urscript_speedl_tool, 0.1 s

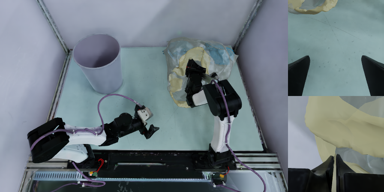R 236 790 694, 32 -10 94, 10 99 7, 5. L 14 854 368, 83 28 48, 50 1 -87, 90. Camera 960, -3 86 51, 100 3 0

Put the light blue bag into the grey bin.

speedl(in_tool([0.002, -0.104, 0.038, -0.20, 0.04, -0.30]), a=5) # right
rq_move(255) # right
speedl(in_tool([0.000, 0.000, 0.000, 0.00, 0.00, 0.00]), a=5) # left
rq_move(1) # left
